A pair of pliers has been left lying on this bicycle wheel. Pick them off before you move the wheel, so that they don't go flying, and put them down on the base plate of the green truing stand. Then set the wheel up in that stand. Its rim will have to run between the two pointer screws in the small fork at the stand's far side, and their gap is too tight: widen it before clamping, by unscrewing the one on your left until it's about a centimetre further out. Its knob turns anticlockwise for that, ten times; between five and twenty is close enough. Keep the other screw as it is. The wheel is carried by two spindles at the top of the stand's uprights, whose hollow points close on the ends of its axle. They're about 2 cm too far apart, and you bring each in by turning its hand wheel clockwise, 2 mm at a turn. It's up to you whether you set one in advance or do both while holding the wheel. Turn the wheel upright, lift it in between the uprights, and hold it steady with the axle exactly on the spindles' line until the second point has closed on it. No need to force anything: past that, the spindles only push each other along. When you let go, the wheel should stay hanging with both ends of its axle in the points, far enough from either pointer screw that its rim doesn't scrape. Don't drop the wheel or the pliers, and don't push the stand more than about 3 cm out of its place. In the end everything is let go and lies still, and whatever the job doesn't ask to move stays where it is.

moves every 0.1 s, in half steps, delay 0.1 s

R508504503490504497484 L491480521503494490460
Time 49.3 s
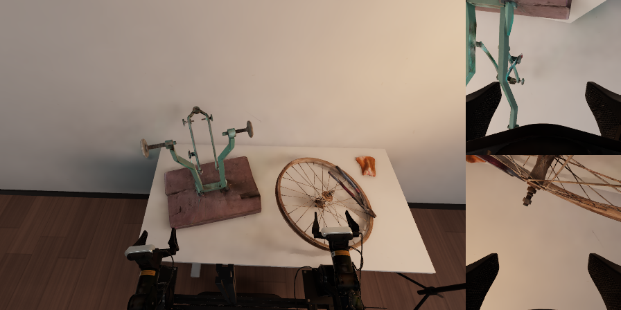C555 R584712330506513599402520503100 L428714315499521598401515496100

R518508507479508491484 L485458541507490480460
R523508509475510490491 L479442549510486473460
R526504506475512490500 L480428559516486469476
R526502506473512488500 L480428567516486469489
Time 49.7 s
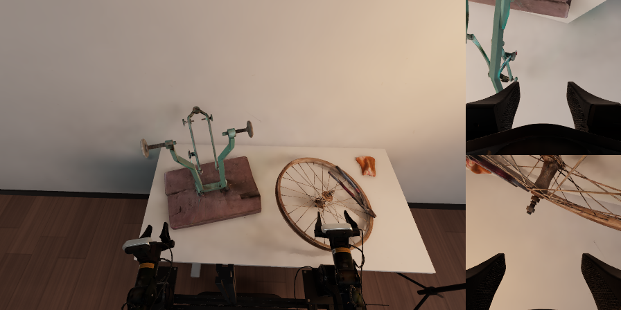C555 R586713331510524597403523504085 L426710321495521598404525490046

R528502504473512488500 L483432571518488469500
R526504506471510488500 L485438577518490467500
R526504506471508492500 L487446581518492467500
R524506506470508494500 L488452585518492467500
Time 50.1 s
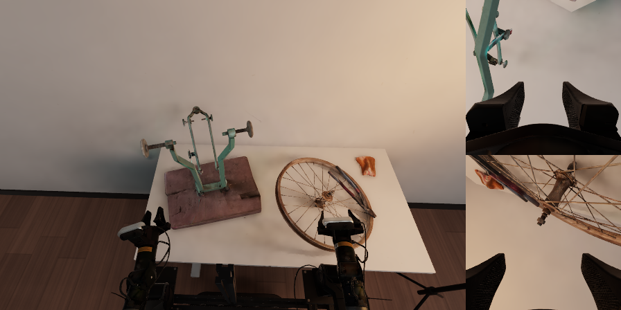C555 R590714332516536592404529505085 L424703332492517598409540486044

R518502505480506495500 L494460561515496479500
R518504505480504495500 L498468564517498479500
R520504507476502496500 L499478572516500475500
R523504511472502498500 L500480588518500471500
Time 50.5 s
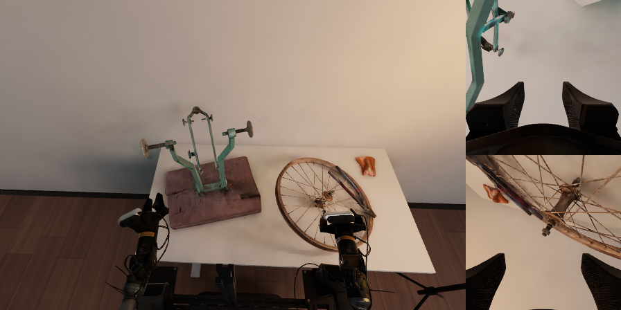C555 R593715333521549585406533504085 L423700344492513599418555486044

R514502507478500499500 L500476564515500479500
R513504511478496503500 L504480564515502479500
R515506515474494504500 L507488572514502473500
R515504519472492506500 L507488576516504471500
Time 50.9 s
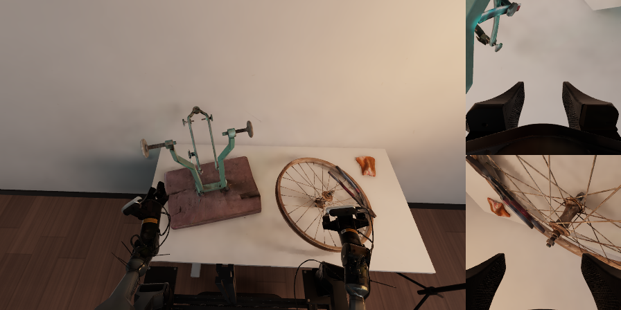C555 R595716334521559578406533501085 L423700355493510599425565488044

R518502527470488508500 L511492581518506467500
R522504533469486512500 L518490583520508465500
R518502527477488512500 L514488563516508471500
R526502536479482517500 L518484561518510469500
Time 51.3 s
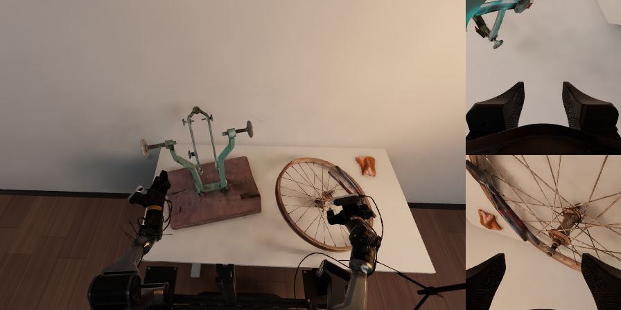C555 R599717338513574566404527489085 L424702369496505600440580494044

R537500550482478523500 L524480567518514465500
R552498559488474525500 L524472567517514461500
R556498562496472524500 L524466561516514463500
R554498555499476522500 L521466549514514469500
